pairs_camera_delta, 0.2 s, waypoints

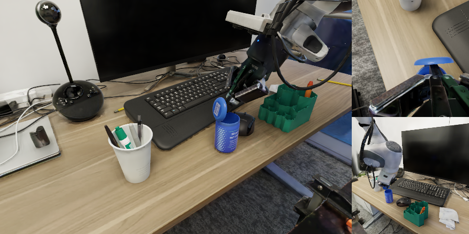R 116 -24 481, -53 78 34, -21 -51 83, 0. Camera 368, -4 -84 -54

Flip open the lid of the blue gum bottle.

position x=-8 y=-1 z=-3 rotation rx=-0.1 ry=+0.4 rz=+0.3 grip=+1
